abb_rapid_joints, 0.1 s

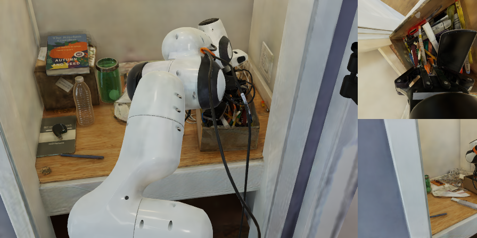R joints -12 57 -12 -64 -12 122 15, 712 -321 92, -8 -31 -95, 44 84 -31, 19. Camera -445 -40 961, 78 -5 -62, -7 -100 0
MoveAbsJ [-12.1,57.2,-11.6,-63.8,-11.7,121.7,15.3], vmax, fine, tool0;
g_MoveTo 19.1;

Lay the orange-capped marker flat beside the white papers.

MoveAbsJ [-12.1,54.5,-11.4,-68.4,-12.0,123.5,14.0], vmax, fine, tool0;
g_MoveTo 19.4;
